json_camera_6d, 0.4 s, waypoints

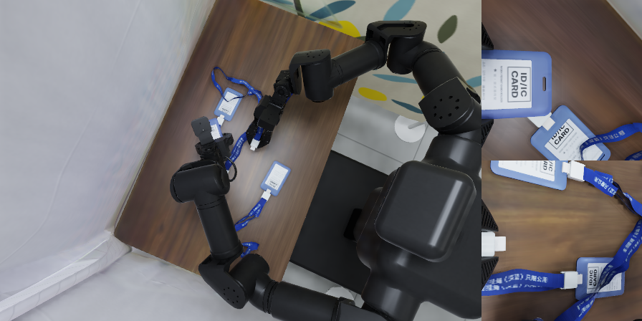R 51 -63 1066, -25 61 76, -91 -42 4, 25. L -90 -67 1064, -12 -26 96, 95 -32 3, 67. Camera 1110, 0 -10 -99
{"right": {"position": [0.051, -0.063, 1.066], "rotation": [-0.343, 0.674, -0.654, -0.905, -0.423, 0.038], "gripper": 0.025}, "left": {"position": [-0.090, -0.067, 1.064], "rotation": [-0.302, -0.911, -0.280, 0.946, -0.322, 0.028], "gripper": 0.067}}

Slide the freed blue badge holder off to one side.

{"right": {"position": [0.051, -0.063, 1.067], "rotation": [-0.344, 0.675, -0.653, -0.905, -0.424, 0.038], "gripper": 0.000}, "left": {"position": [-0.115, -0.072, 1.071], "rotation": [-0.559, -0.776, -0.293, 0.800, -0.597, 0.056], "gripper": 0.025}}
